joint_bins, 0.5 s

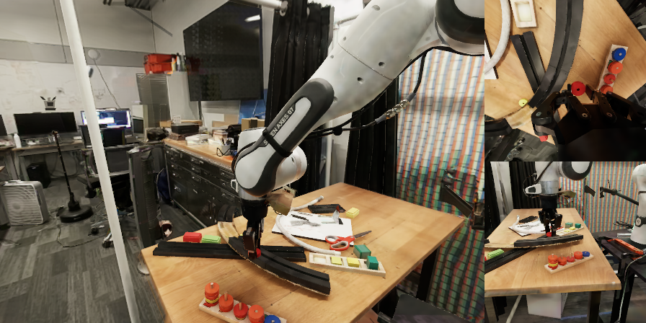R joints 8 11 -6 -131 4 141 -27, 527 27 99, -3 1 -100, -45 89 2, 35. Camera 134 462 512, 68 -68 -25, -71 -70 -2

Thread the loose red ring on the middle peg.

141 115 138 110 123 133 157 0
